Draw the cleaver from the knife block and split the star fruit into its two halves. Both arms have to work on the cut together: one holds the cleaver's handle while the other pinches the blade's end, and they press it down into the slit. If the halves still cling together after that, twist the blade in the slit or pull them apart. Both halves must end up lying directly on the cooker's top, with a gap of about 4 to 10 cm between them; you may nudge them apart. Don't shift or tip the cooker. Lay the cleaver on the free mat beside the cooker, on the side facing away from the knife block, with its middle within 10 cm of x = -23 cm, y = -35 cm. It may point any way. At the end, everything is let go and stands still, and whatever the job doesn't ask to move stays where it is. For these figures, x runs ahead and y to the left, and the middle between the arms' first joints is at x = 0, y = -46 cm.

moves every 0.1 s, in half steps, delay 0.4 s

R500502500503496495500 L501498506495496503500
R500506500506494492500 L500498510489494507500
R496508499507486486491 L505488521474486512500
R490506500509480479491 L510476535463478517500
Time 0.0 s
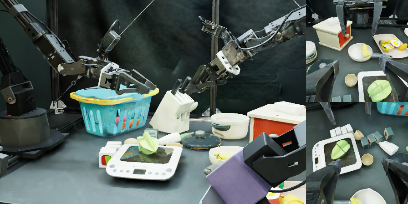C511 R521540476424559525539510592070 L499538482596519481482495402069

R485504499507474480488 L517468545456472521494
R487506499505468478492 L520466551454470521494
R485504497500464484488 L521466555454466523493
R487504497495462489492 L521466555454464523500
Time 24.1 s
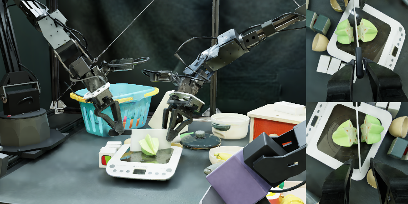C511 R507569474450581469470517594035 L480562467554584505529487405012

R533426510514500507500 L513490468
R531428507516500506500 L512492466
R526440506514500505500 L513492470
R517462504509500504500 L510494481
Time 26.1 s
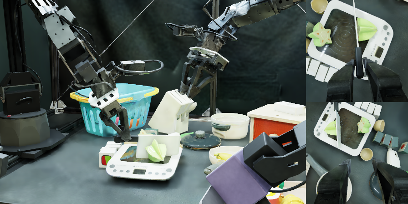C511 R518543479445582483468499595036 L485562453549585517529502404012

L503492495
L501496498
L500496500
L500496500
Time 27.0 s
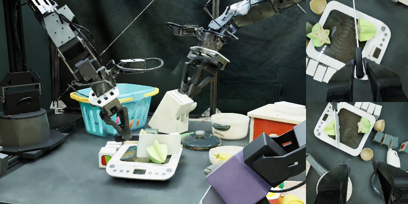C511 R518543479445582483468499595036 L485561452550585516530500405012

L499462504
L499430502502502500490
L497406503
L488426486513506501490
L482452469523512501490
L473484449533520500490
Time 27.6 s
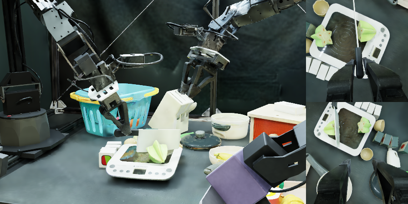C511 R518543479445582483469499595036 L485555452550585516530501405012

L471502441541524500490
L470510437543524500490
L471512439543524500490
L471512441543524500490
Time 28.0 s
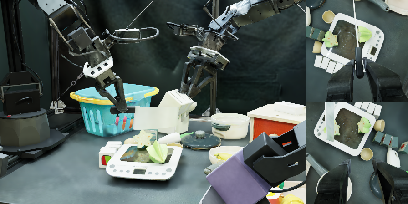C511 R518543479445582483469499595036 L482544448552583523525511404012

L471510441543524500490
L473512441543522500490
L473512439543522498490
L478536452541522498490
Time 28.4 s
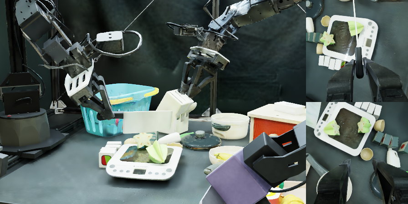C511 R518543479445582483469499595036 L477546437556575535510535407012

L484558461537520499490
L492552475529514499490
L496558484524514498490
L497562488524512498490
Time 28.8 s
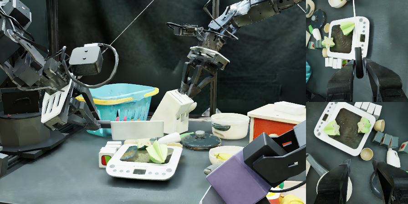C511 R518543479445582483468499595036 L471549427562565544497558419012

L497566488525512500490
L498550490518510500490
L500540492512508499490
L501534494510506500490
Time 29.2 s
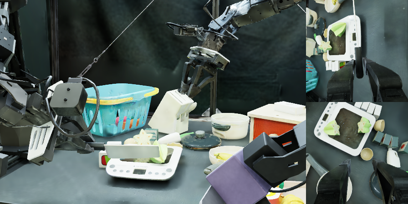C511 R518543479445582483468499595036 L470558423566558548491569428012

L501532496508504500490
L499526496506504501490
L500520498
L499518496504502499490
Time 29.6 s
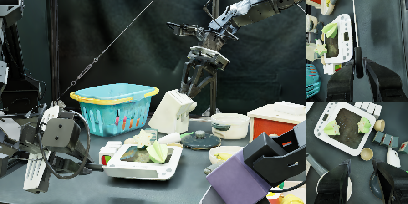C511 R518543479445582483468499595036 L470568422569552550487577437012

L500512498
L501512498
L500514500
L502512500
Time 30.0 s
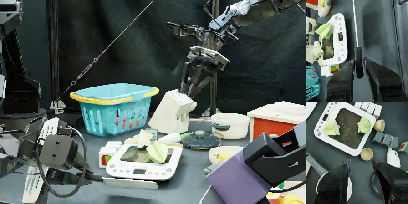C511 R518543479445582483468499595036 L469572421570551550485579440012

L502508500
hold
hold
hold
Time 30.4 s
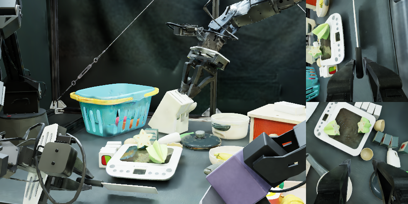C511 R518543479445582483468499595036 L469574421570551550485579441012

hold
L500500502502498500516
L500498502500498500516
L500500500500500500512
hold
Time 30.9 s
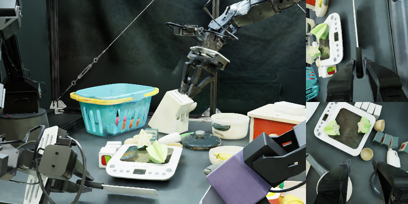C511 R518543479445582483468499595036 L469575421570551550485579441012

hold
hold
hold
L493490496
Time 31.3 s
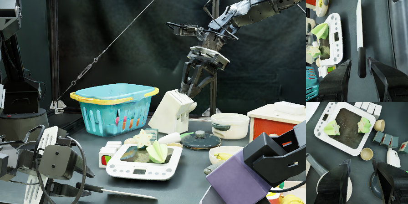C511 R518543479445582483468499595036 L469575421570550550486579441026

L486482491
L473452484500500500506
L465426474500500500506
L467396473498500499513
L470380476498500500511
L480396484496500499510
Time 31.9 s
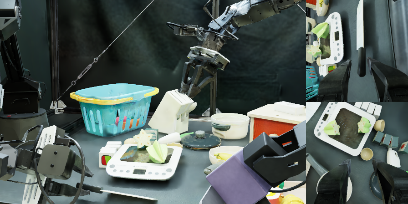C511 R518543479445582483468499595036 L468573420570550551486580442028

L485422489496500499505
L492454494
L497474495
L499484496
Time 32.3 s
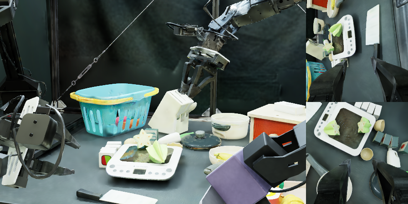C511 R518543479445582483468499595036 L463558417570549551486580442042

L499486496
L499488496
L499490496
L498494499
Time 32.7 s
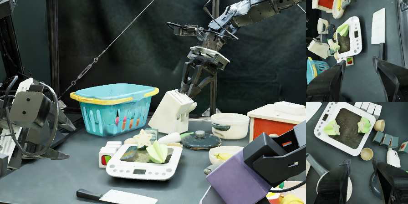C511 R518543479445582483468499595036 L462552416570549551486580442045

hold
hold
hold
hold
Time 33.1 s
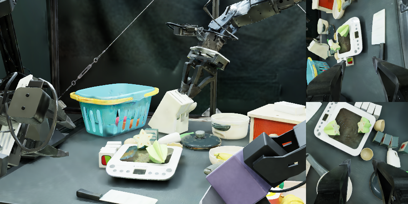C511 R518543479445582483468499595036 L462551415570550551486580441045

hold
hold
hold
hold
